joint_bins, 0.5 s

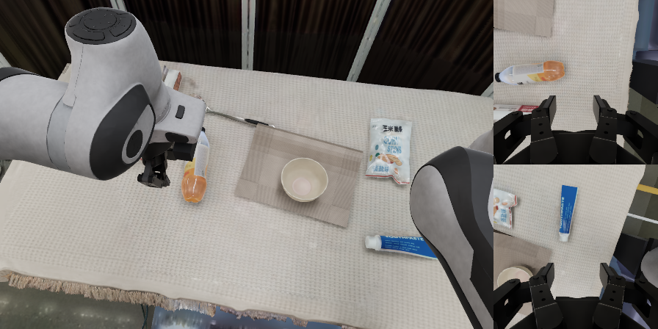R joints -1 -39 -4 -154 -3 114 30, 330 -282 301, -2 -1 -100, -98 -22 3, 56. L joints -4 -30 -6 -151 -3 121 38, 369 186 284, 0 0 -100, -100 0 0, 45. Camera 104 -4 870, 44 7 -89, 15 -99 0

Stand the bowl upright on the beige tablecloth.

131 134 114 128 120 137 89 168 123 166 115 151 127 138 111 135
